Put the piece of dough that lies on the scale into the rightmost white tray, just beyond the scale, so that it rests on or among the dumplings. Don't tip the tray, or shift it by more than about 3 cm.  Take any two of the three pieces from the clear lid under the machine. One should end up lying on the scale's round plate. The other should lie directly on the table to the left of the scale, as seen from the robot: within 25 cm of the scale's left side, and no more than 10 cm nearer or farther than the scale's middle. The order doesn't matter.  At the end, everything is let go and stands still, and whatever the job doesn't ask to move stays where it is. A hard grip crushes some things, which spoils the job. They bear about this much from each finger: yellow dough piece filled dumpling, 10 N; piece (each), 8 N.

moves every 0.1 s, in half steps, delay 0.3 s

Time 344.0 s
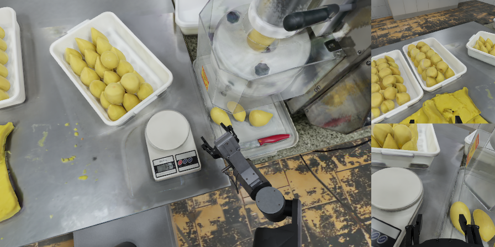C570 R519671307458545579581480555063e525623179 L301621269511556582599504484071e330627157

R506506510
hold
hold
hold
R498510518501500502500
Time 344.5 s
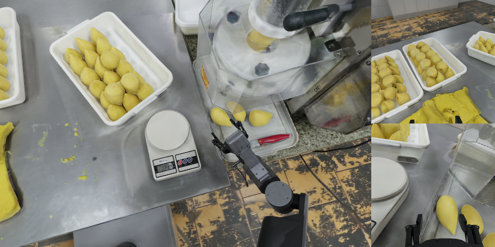C570 R526675312459543581581476554063e526627187 L301621269511556582599504484071e330627157

R497520536504502507500
R495522552504504507500
R493520560504504507500
R493520554505500505500
R493522544
R497520530
R497514522
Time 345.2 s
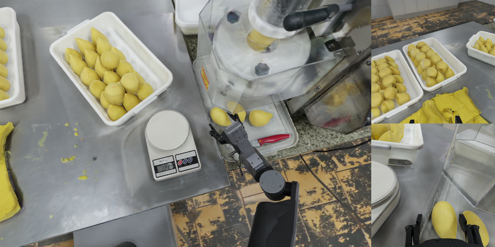C570 R525681322458538582583479552063e525631195 L301621269511556582599504484071e330627157

R499508512500502500495
R499502506500502500495
R500500500500500500495
R500500500500500500495
R500502500500500500495
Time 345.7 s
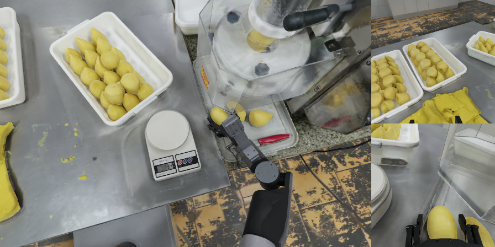C570 R524684328458537583583479552060e525634202 L301621269511556582599504484071e330627157

R500502500500500500495
R500500500500500500495
R500500500500500500495
R500500500500500500495
R500500500500500500495
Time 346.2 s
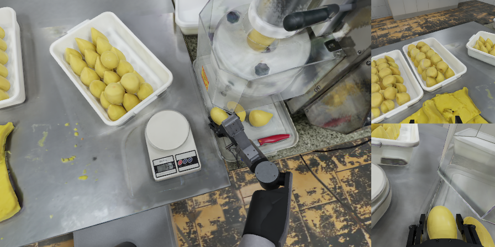C570 R524684328458538583583479552052e525634202 L301621269511556582599504484071e330627157

R500500500500500500495
R500500500500500500495
R500500500500500500495
R500500500500500500495
R500500500500500500509
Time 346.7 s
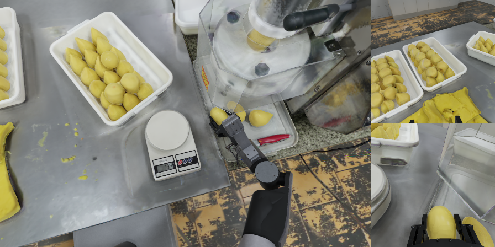C570 R524684328458537583583479551046e525634202 L301621269511556582599504484071e330627157

R499490487
R498480475
R497472462
R494470455
R485470451
